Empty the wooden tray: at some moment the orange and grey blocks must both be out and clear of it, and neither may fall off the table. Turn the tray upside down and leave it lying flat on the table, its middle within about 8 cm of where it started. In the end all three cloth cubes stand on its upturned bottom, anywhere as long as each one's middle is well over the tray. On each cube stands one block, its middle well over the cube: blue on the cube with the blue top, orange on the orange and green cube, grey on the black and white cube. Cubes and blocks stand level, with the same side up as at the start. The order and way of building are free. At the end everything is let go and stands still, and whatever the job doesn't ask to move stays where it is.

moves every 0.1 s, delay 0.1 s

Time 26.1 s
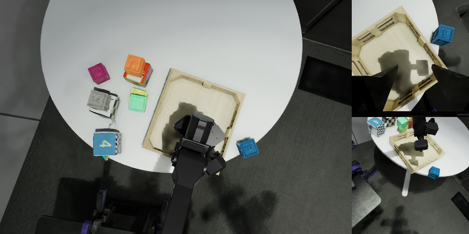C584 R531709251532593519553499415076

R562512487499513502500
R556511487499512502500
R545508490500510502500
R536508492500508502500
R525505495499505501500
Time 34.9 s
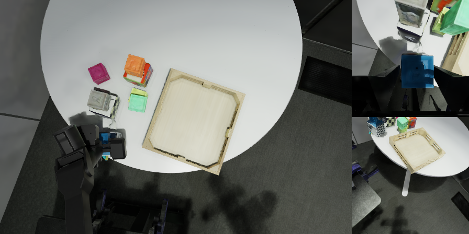C584 R440710251499594533600499505068

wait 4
R500493497
R500485495
R502472491500498500500
R505464489500496499500
R513469488499484498500
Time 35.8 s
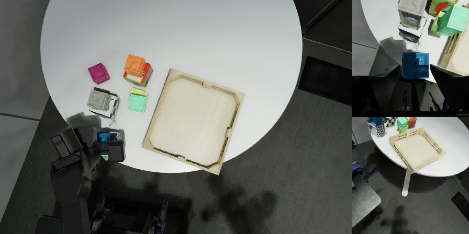C584 R441700248499594533600499507068

R521479488499474496500
R528492489498468495500
R531499490498467495500
R541508490497467495500
R550514490497467494500
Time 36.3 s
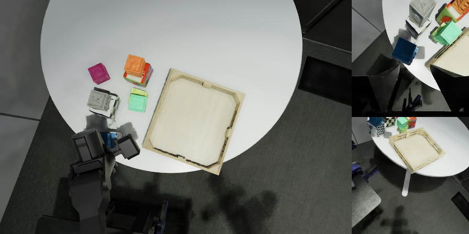C584 R456696243488596526583495556068

R558520490497472495500
R562524490497476495500
R563527490496480496500
R563527491496482496500
R557524492497484497500
